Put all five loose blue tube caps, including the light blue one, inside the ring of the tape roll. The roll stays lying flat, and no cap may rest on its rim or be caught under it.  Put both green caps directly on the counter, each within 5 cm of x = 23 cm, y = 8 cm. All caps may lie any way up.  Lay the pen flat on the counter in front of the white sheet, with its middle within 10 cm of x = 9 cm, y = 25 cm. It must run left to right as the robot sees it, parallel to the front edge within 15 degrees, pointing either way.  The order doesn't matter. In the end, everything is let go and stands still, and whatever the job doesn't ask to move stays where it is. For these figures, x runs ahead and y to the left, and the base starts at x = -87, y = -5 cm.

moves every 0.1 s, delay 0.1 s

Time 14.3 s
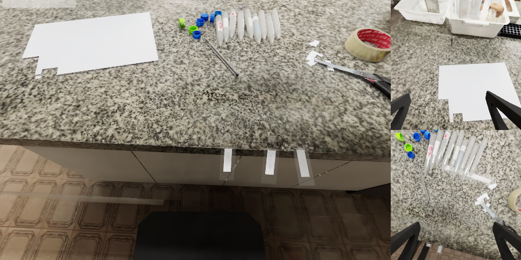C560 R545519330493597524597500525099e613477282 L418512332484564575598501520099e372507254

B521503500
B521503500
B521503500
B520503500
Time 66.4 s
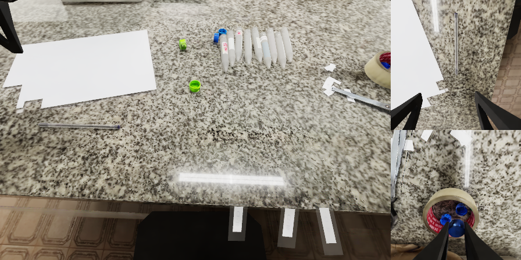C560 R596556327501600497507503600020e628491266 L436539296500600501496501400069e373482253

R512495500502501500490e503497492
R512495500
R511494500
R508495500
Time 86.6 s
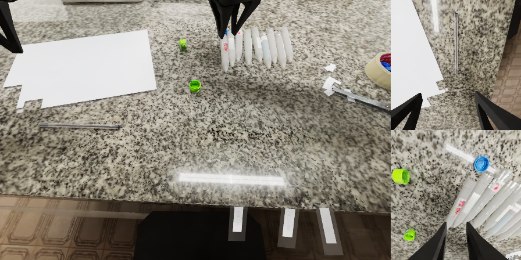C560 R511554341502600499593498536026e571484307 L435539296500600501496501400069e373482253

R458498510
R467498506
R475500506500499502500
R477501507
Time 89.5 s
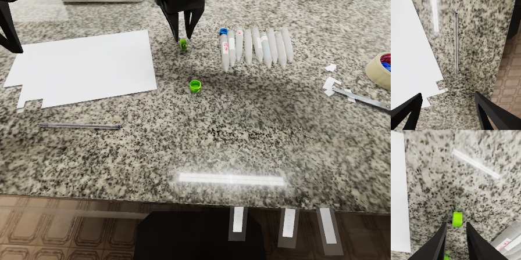C560 R488561346500600499591501541026e552491312 L436539296500600501496501400069e373482253

R505512498
R504509499
R504509499
R504508499
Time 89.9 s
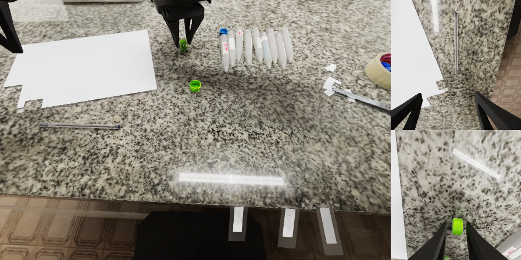C560 R488564346500600499591501541026e552492313 L436539296500600501496501400069e373482253

R504508498
R504508498
R504508498
R504507498
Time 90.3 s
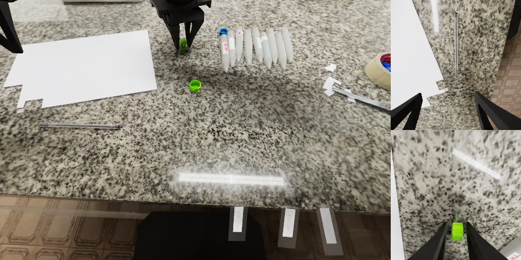C560 R488566346500600499591501541026e552493313 L436539296500600501496501400069e373482253

R504505498
R504504498500499499474
R504504498500499499474
R503504496499499499488
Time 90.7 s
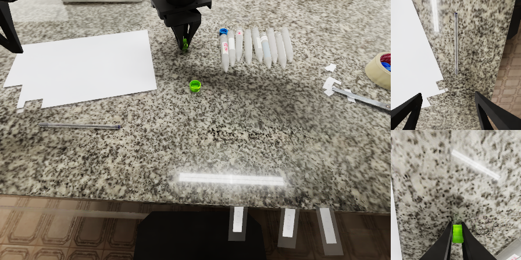C560 R488566347500600500591500540009e552494313 L436539296500600501496501400069e373482253

R503504496498499499492
R503504496498499499492
R502504497499500499492
R503493497
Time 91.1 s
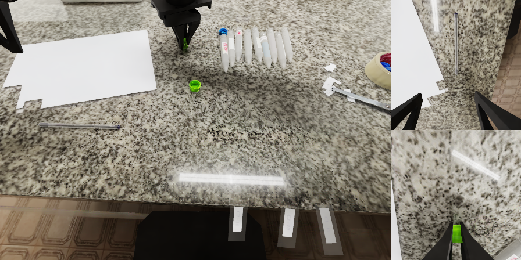C560 R488566347500600500591500541009e552493313 L436539296500600501496501400069e373482253

R503482498
R502472499
R499465502
R498473503
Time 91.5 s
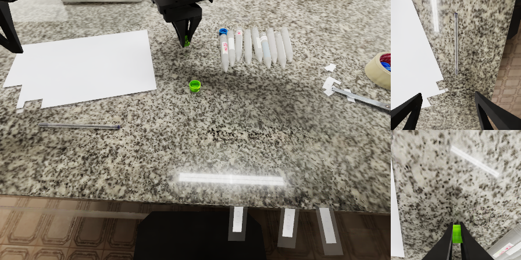C560 R489561345503600498591498541009e552491312 L436539296500600501496501400069e373482253

R497485503
R497491502
R498491502
R498491502
R498491502
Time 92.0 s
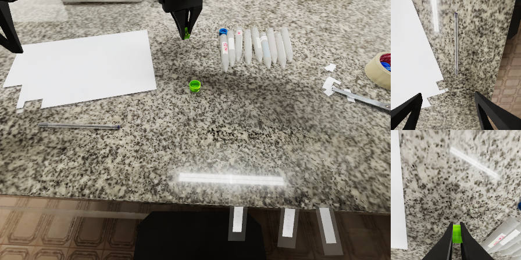C560 R489559346502600499591498542009e552488311 L436539296500600501496501400069e373482253

R498491502
R499493502
R500496501
hold
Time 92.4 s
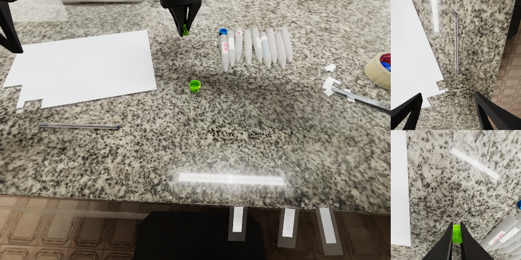C560 R488558346501600499591499542009e552487311 L436539296500600501496501400069e373482253

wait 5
R500497491500494500492
R499496481500489500492
R499496470501485500492
R499499463500481500492
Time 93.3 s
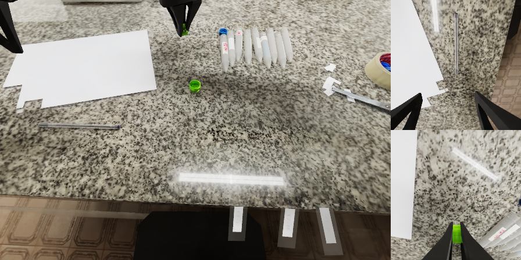C560 R488556340501600499586500551009e554486310 L436539296500600501496501400069e373482253

R499502459500479499492
R500503461501480499492
R499507466501482499492
R500511470500484500492
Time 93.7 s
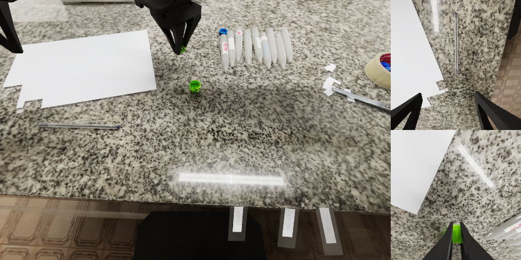C560 R487557325501600498570500572009e557484310 L436539296500600501496501400069e373482253

R501515480500490500492
R502517488500496499492
R502518493
R501517494
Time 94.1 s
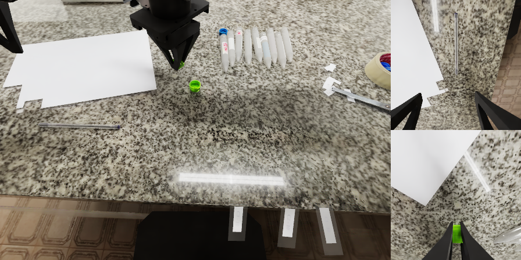C560 R486560321500600499563501577009e558485310 L436539296500600501496501400069e373482253

R502516496
R502515496
R502514496
R501513496
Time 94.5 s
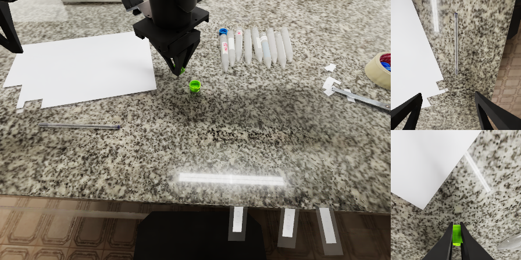C560 R487562321500600499564501577009e558487311 L436539296500600501496501400069e373482253

R501513497
R501514497
R501512497500499499514
R501509496500499499514
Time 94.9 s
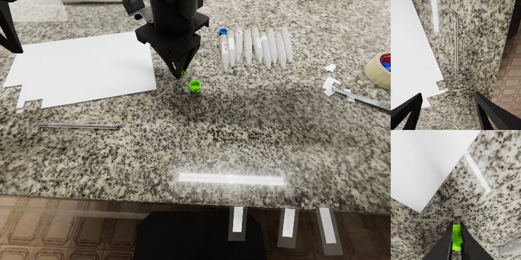C560 R487564321500600499564501577010e558488311 L436539296500600501496501400069e373482253

R501508496500499499512
R501508496
R501507496
R501507496
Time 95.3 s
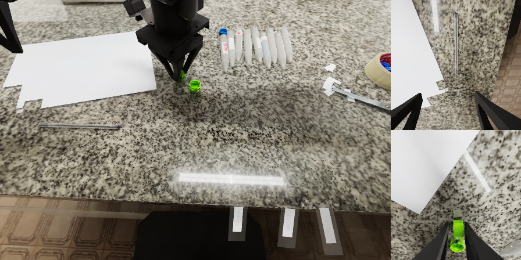C560 R487565321500600500564500577021e558488311 L436539296500600501496501400069e373482253

R501506497
R500497499
R500488499
R499479500
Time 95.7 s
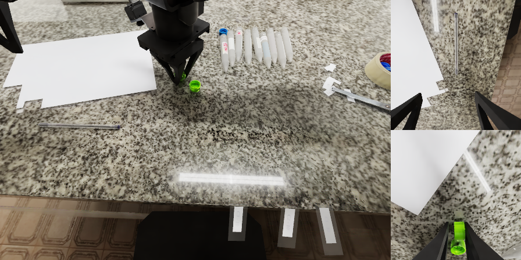C560 R487566320501600499564500577021e558488311 L436539296500600501496501400069e373482253

R498471501
R504468513501502501500
R511470524501504501500
R518479537501509502508
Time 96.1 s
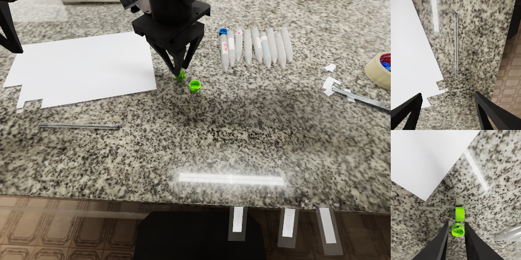C560 R489558321503600498562499579021e559484309 L436539296500600501496501400069e373482253

R521485543501511503508
R520490539501510502505
R522494538501510501506e510493495
R523495539501510500506e508493496
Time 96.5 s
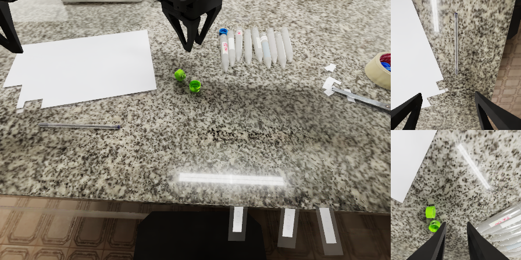C560 R495555333501600498568501573030e565483308 L436539296500600501496501400069e373482253

R523492539502510500500
R522492540502510502500
R524495539502510501500
R523497537501510501500
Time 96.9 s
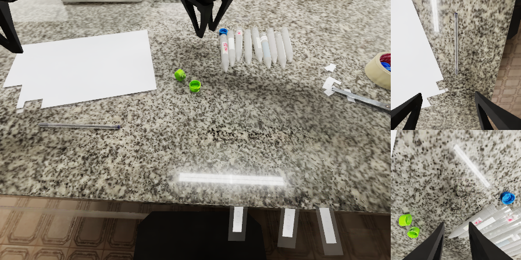C560 R502554345501600499575500566033e566483308 L436539296500600501496501400069e373482253

R516499524500507501500
R514502521501506500500e499497499
R514502520501505500500e498497499
R514500520500506500500
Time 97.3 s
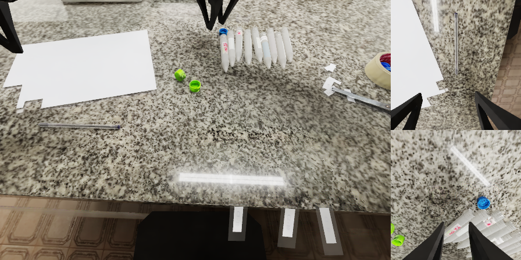C560 R508557352502600498579499562033e567484308 L436539296500600501496501400069e373482253

R508496518501505501500
R507498515501504501500
R507500512501503501500
R506502510500503501500
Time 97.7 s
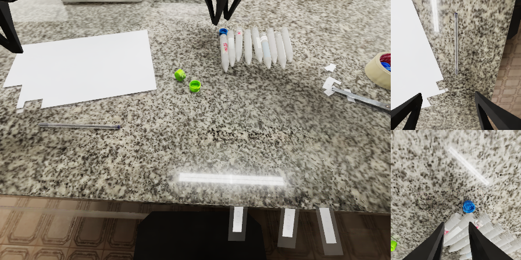C560 R509556356501600499580500560033e567485309 L436539296500600501496501400069e373482253

R507503510500503500500
R508503511500503500500
R507502511
R505501509
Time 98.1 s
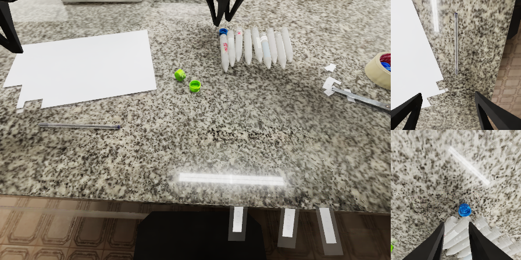C560 R511558358501600499581500559033e567486309 L436539296500600501496501400069e373482253

R504499507
R503498505
R503498505
R503498505
R503498505
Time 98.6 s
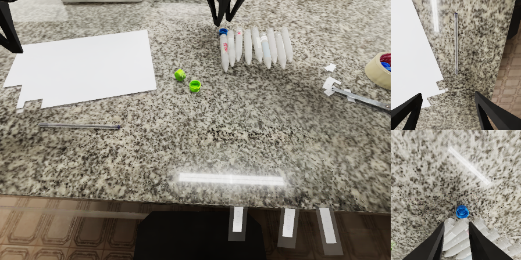C560 R511558359501600499581500558033e567486309 L436539296500600501496501400069e373482253

R503499504
R502499503
hold
hold
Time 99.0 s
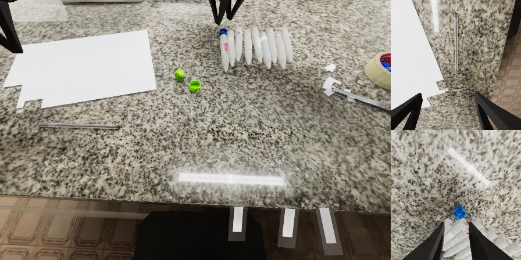C560 R512558360501600499582500557033e567486309 L436539296500600501496501400069e373482253

hold
hold
R502505501
R503510501
R503513500
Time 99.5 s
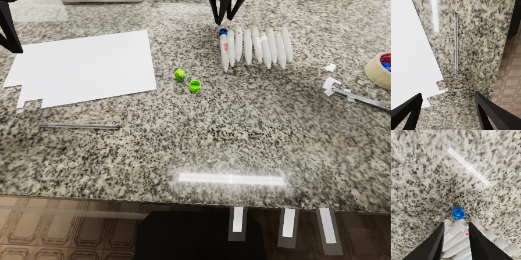C560 R512560360501600499582500558033e567487310 L436539296500600501496501400069e373482253

R503513500
R502510500
R502508500
R502506500
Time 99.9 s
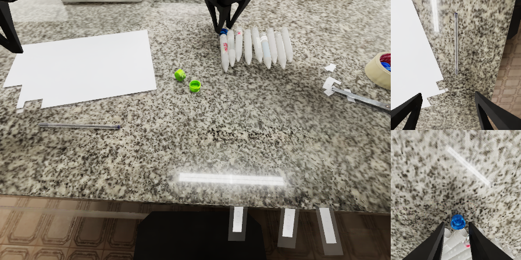C560 R512564360501600499582500558033e567490311 L436539296500600501496501400069e373482253

R502505500
R502505500
R502505499
R502505499
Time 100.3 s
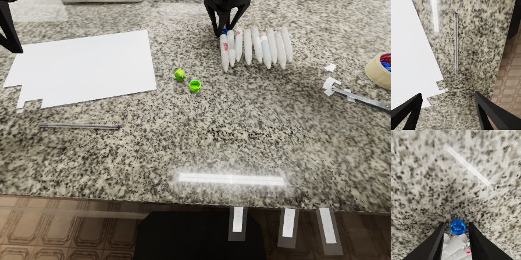C560 R512566360501600499582500558033e567491311 L436539296500600501496501400069e373482253

R501505499
R501504499
R501504499
R501504499500501500467
R501504499500501500467
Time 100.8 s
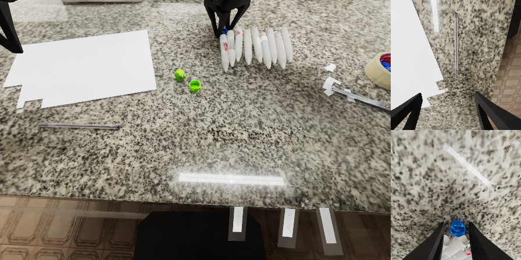C560 R512566361500600500582500557020e567491311 L436539296500600501496501400069e373482253

R502504497499500500481
R502504497499500500481
R502504498499500500481
R502496499
R502489499
R502479499
R500469500
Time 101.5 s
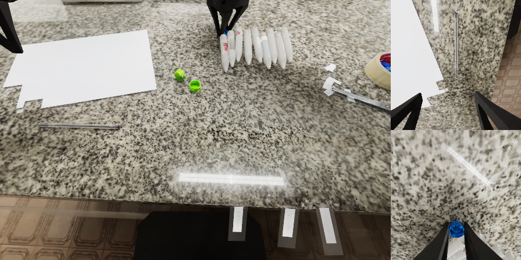C560 R513566360502600498582500557020e568490310 L436539296500600501496501400069e373482252

R510464498
R520465493
R521473490
R521482486500497502490
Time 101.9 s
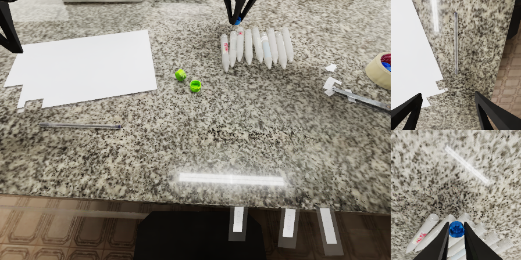C560 R522557360502600500584499555020e574486307 L436539296500600501496501400069e373482253

R521487482500496501490
R529488482
R521488488501498501490
R521490488501497500490
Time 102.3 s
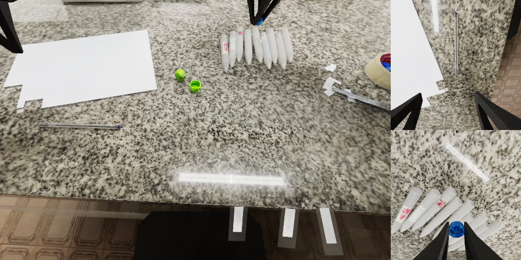C560 R532556354500600498583501556020e586484302 L436539296500600501496501400069e373482253

R524491486501497500490
R532490484502497500490
R523490489
R520490488
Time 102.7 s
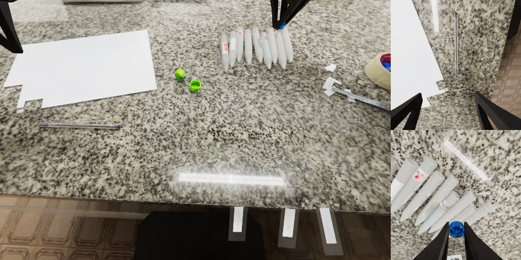C560 R544556350501600498582500558020e596483296 L436539296500600501496501400069e373482253

R523491486501497500490
R532490484
R523491489
R520491489501498501490
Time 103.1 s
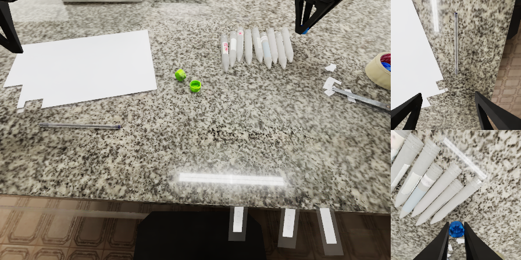C560 R555556345500600498582501558020e605484290 L436539296500600501496501400069e373482253

R523491487502496500490
R532490485
R522490489
R519491490501498501490
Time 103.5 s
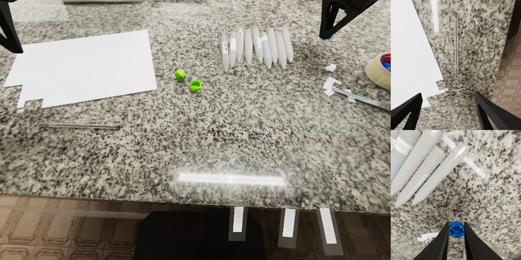C560 R566556341500600498581501559020e613485282 L436539296500600501496501400069e373482253

R524491487501496500490
R533491486
R522491490
R519492490502498501490
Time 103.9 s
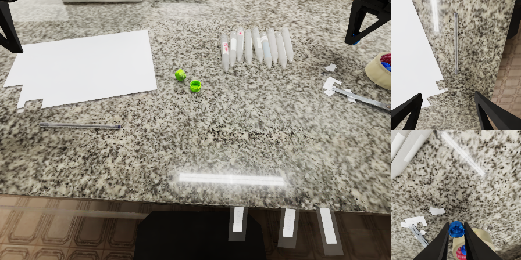C560 R577556336500600497580501560020e621487274 L436539296500600501496501400069e373482253

R523491488502496500490
R532491487
R522491491
R516492494502499501490e512507483
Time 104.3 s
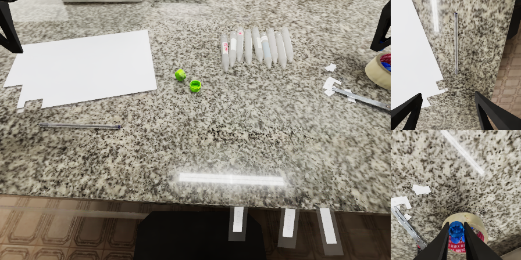C560 R587556331500600497578502562020e627489267 L436539296500600501496501400069e373482253

R516492495503498500490
R516493495503500502490
R513494495
R509493498
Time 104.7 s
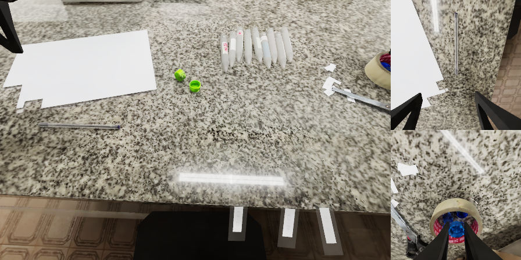C560 R593556328500600497576502565020e630492262 L436539296500600501496501400069e373482253

R505492501
R506493501
R507493501
R508493501
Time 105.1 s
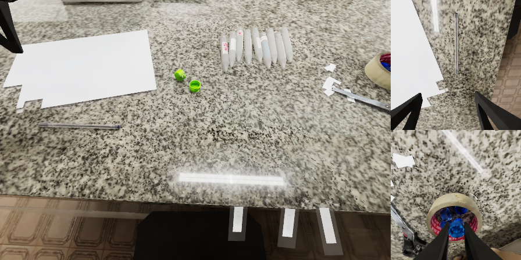C560 R595557327500600497576502565020e631493260 L436539296500600501496501400069e373482253

R508493501
R508493501
R508493501502500500490
R505493502
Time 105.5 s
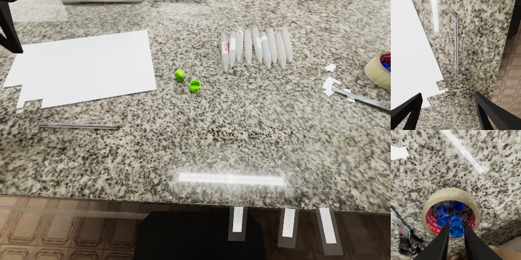C560 R598557326500600497575502566020e632494258 L436539296500600501496501400069e373482253

R502492503
R501492503
R501492503
R501492503
R501492503
R501493503
R501495502
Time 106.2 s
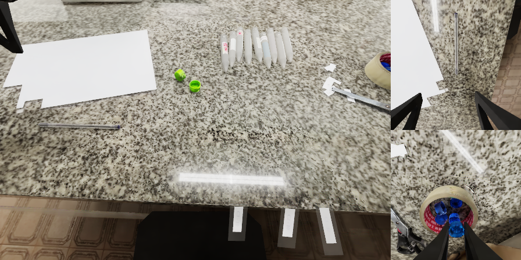C560 R598556326501600498576501565020e633494257 L436539296500600501496501400069e373482253

R501497501
R500497501
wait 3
R499504500
R499509499
R499513498
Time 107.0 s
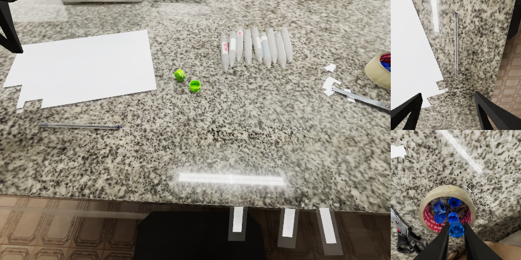C560 R599555327501600500576500565020e633494257 L436539296500600501496501400069e373482253

R498515497
R498516496
R498515495
R498511496498499500514
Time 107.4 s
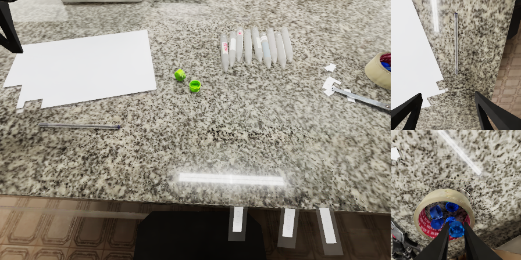C560 R599558328500600501576499565020e633494257 L436539296500600501496501400069e373482253

R498508496498499500506
R498507496498499500505
R498507495
R498507496
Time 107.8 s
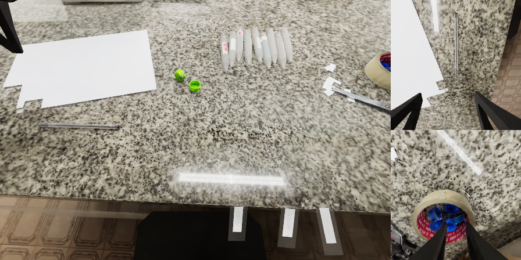C560 R599559327500600501576499565026e633495258 L436539296500600501496501400069e373482253

R498507496
R498496496
R497485497
R490472499501499500514
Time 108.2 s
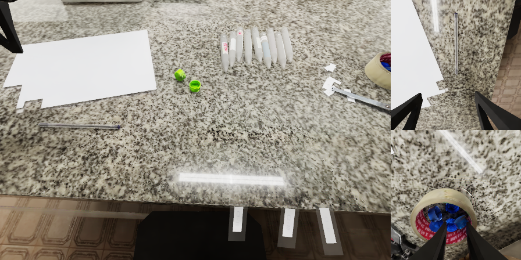C560 R600559326501600497577501564026e633494257 L436539296500600501496501400069e373482253

R483462501502499501514
R472460504503498501539
R466463506503497500532
R465469505502495499519
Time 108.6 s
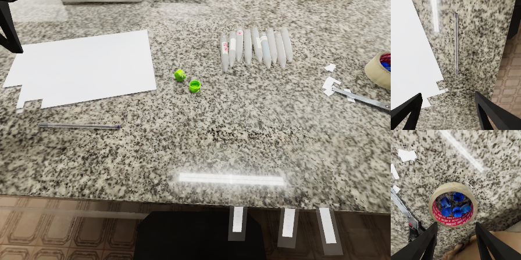C560 R593547326499600499578501562067e631490257 L436539296500600501496501400069e373482253

R472476503501496498500
R484488500
R491493500
R493497499
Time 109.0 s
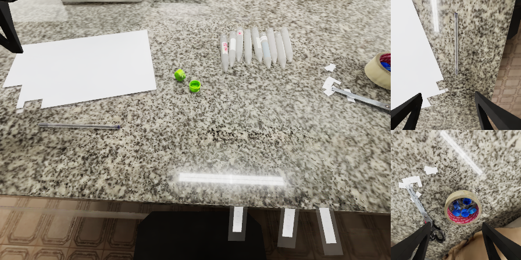C560 R588541327500600500577500564069e628484260 L436539296500600501496501400069e373482253

R493496499
R493496499
R494496500
R497498500
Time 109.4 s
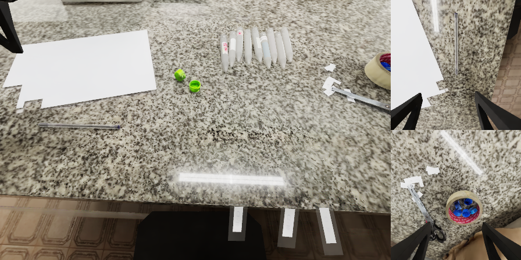C560 R587541327501600500576500565069e628484260 L436539296500600501496501400069e373482253

hold
hold
hold
hold
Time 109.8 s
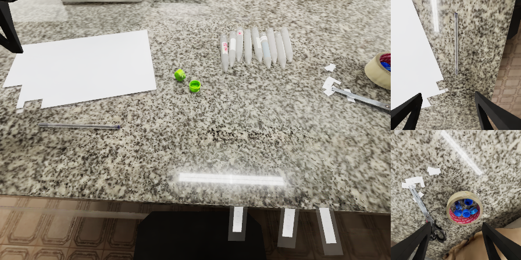C560 R587541327501600500576500565069e627484260 L436539296500600501496501400069e373482253

hold
hold
hold
hold
